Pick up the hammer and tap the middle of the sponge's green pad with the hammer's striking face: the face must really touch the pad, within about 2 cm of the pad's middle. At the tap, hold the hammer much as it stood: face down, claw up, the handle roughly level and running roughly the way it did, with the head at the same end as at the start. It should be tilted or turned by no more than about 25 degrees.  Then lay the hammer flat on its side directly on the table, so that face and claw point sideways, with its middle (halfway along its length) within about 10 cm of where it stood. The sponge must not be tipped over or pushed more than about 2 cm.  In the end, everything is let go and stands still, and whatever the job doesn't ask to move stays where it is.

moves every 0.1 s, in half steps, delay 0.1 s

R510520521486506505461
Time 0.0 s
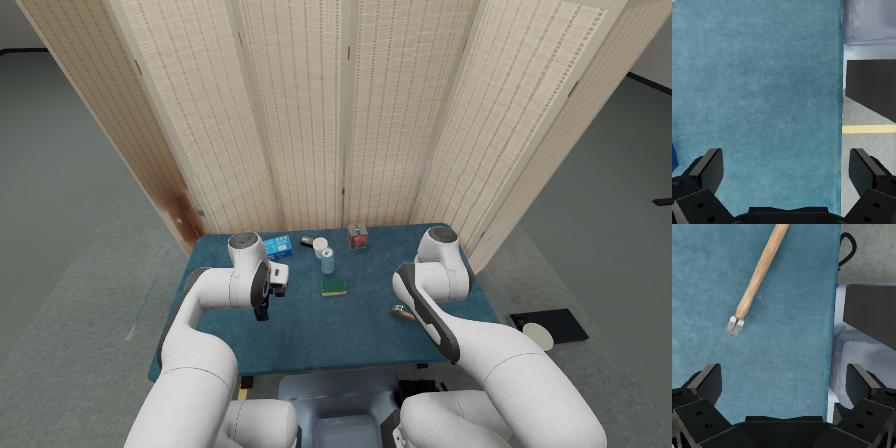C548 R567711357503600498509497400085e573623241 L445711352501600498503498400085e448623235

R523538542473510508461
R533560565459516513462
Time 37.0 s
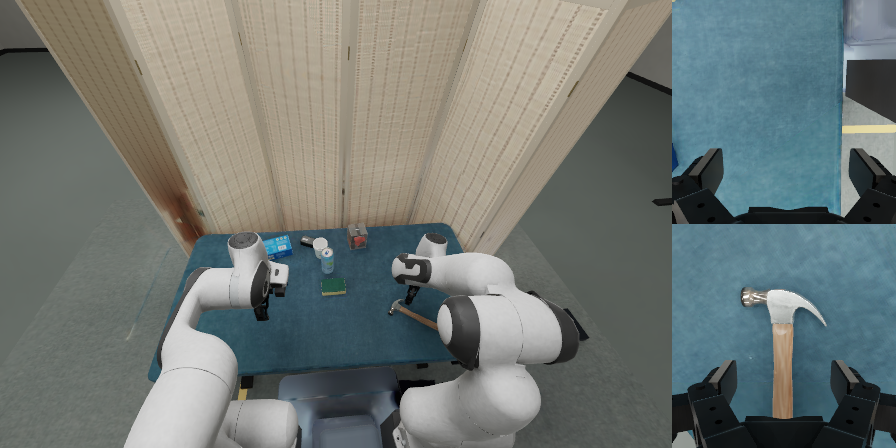C548 R576755383494599489549513586065e573619298 L445711352501600498503498400085e448623235

R504488498
R504488500
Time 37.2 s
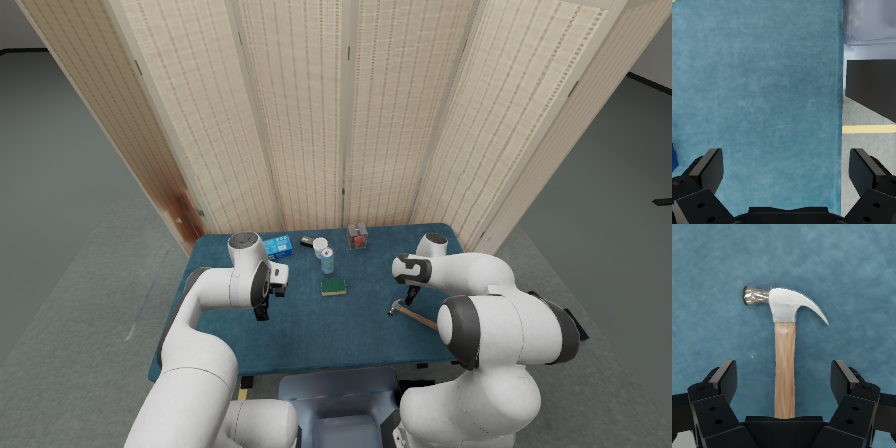C548 R576755383494599488549513586065e573619298 L445711352501600498503498400085e448623235

R504492500
R502496500
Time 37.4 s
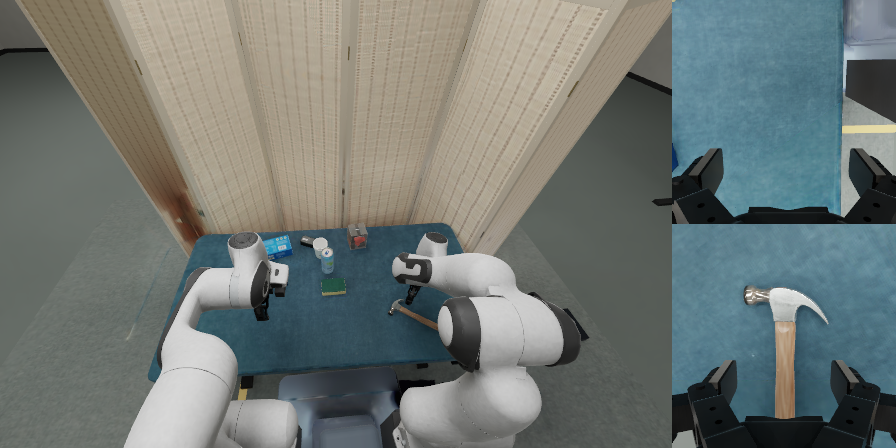C548 R576754383494599489549513586065e573619297 L445711352501600498503498400085e448623235

hold
hold
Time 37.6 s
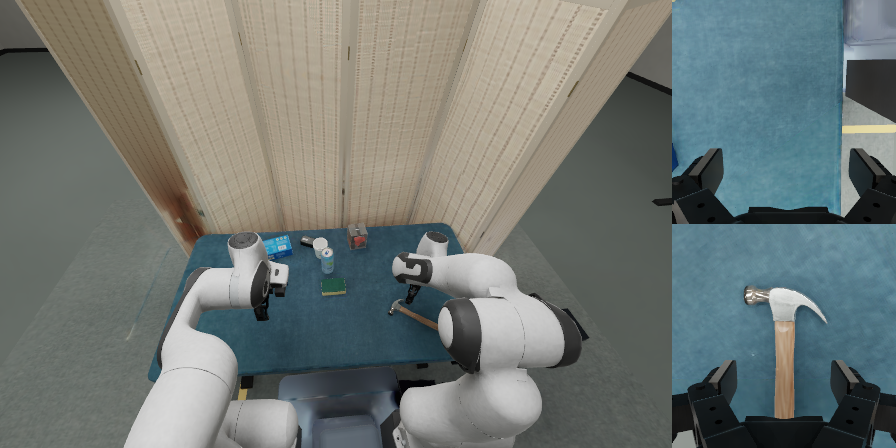C548 R576753383494599489549513586065e573619297 L445711352501600498503498400085e448623235

R502504500
R502504500
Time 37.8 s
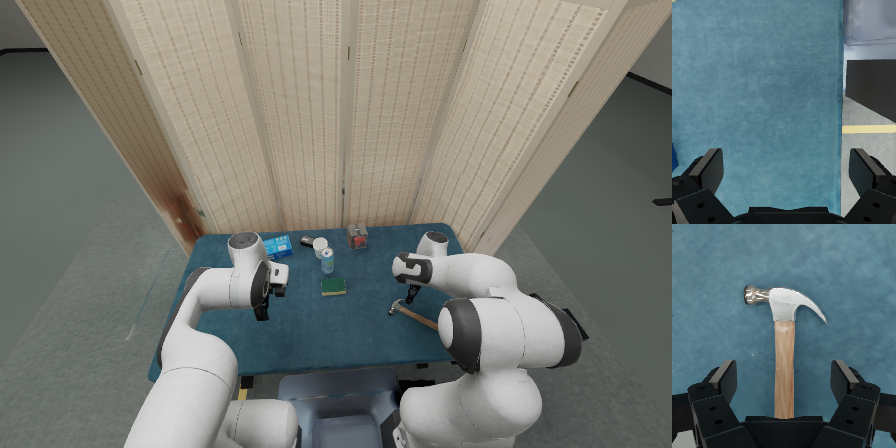C548 R576753383494599489549513587065e573619297 L445711352501600498503498400085e448623235

hold
hold
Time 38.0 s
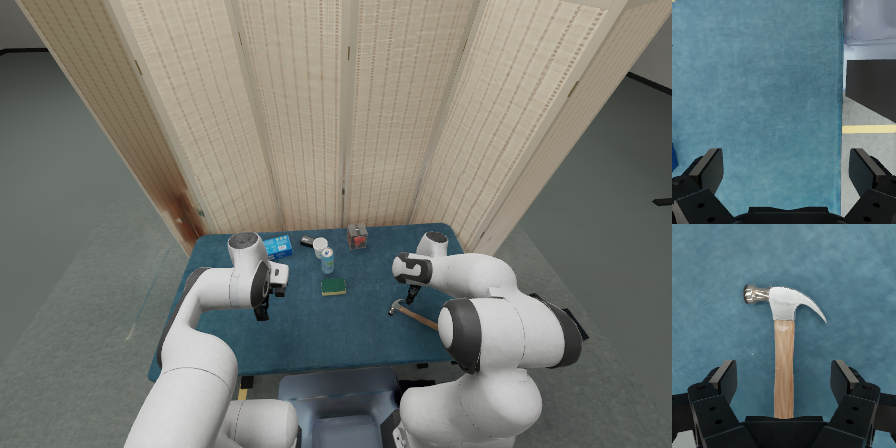C548 R577753383494599489548513587065e573619297 L445711352501600498503498400085e448623235

hold
hold
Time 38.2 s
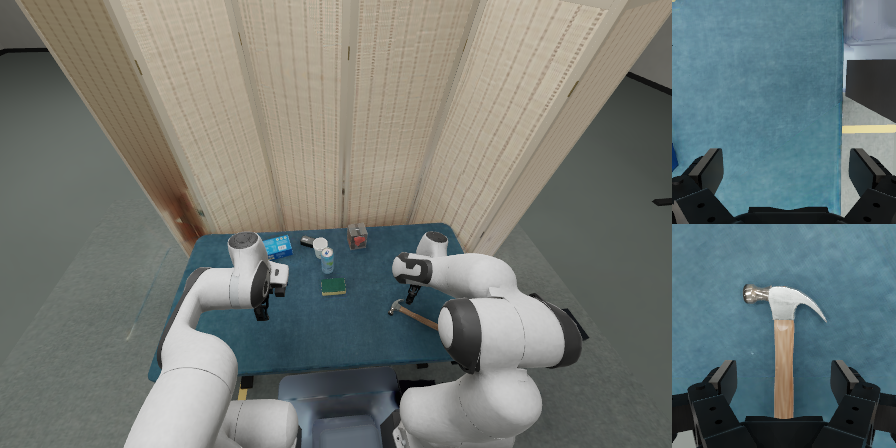C548 R577753383494599489549512586065e573619297 L445711352501600498503498400085e448623235

hold
hold
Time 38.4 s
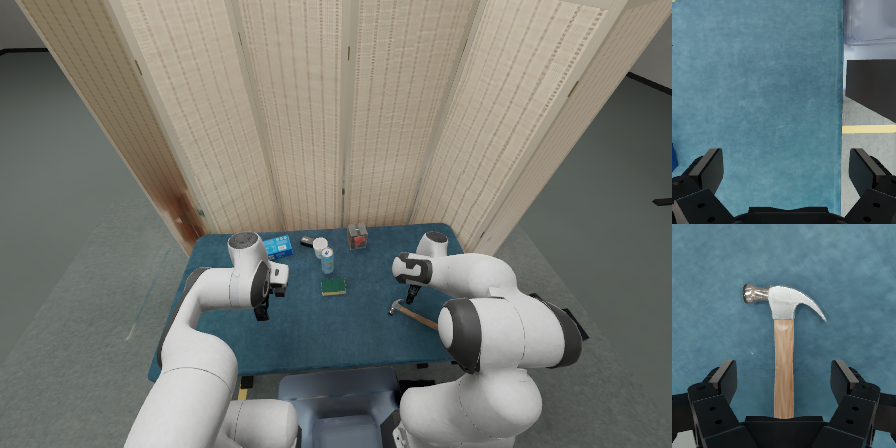C548 R577753383494599489549512586065e573619297 L445711352501600498503498400085e448623235

hold
hold
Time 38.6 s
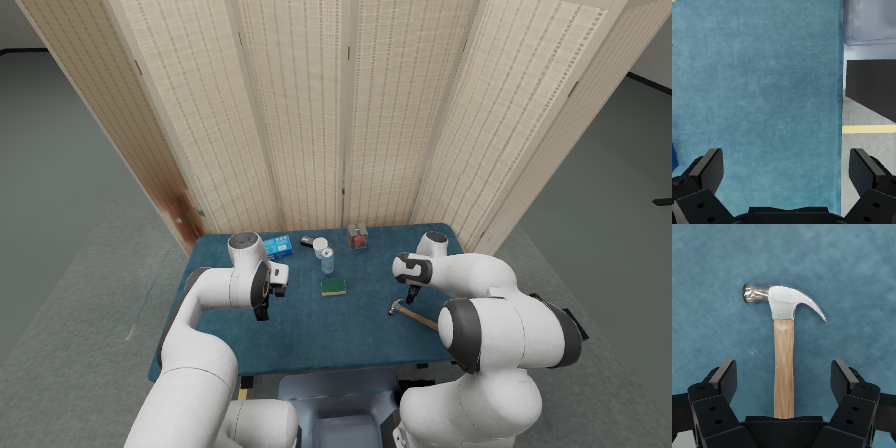C548 R577753383494599489549512586065e573619297 L445711352501600498503498400085e448623235

hold
hold
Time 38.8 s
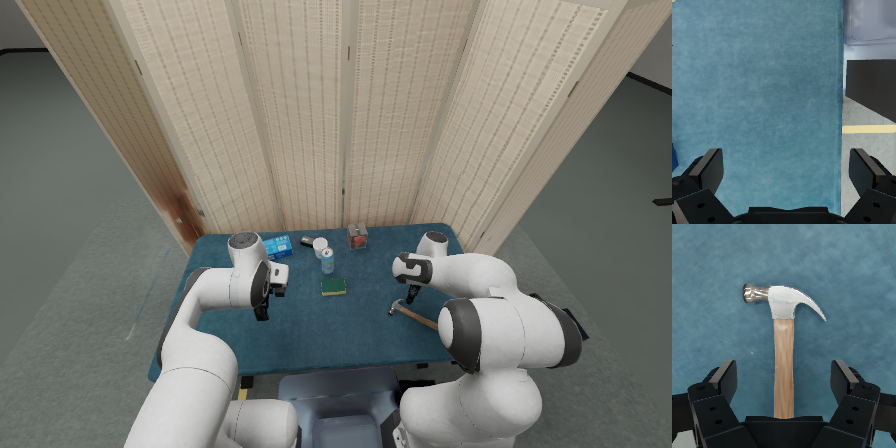C548 R577753383494599489549512586065e573619297 L445711352501600498503498400085e448623235

hold
hold
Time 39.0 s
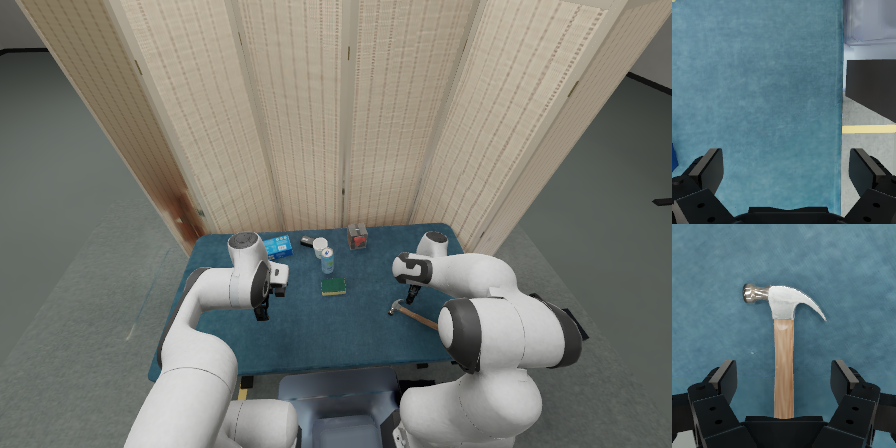C548 R577753383494599489549512586065e573619297 L445711352501600498503498400085e448623235

hold
hold
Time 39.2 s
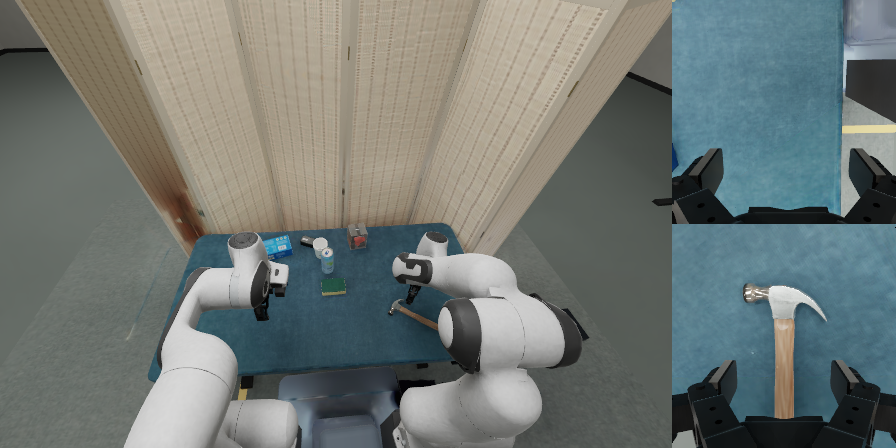C548 R577753383494599489549513586065e573619297 L445711352501600498503498400085e448623235

hold
hold
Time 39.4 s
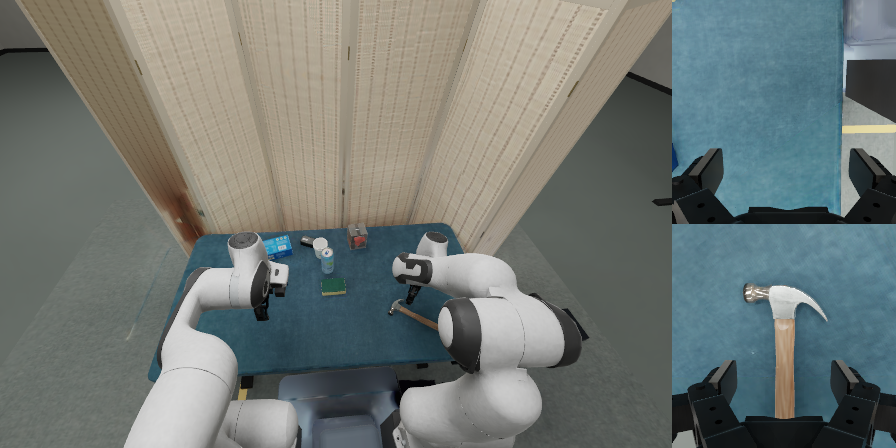C548 R577754383494599489549513586065e573619297 L445711352501600498503498400085e448623235

done
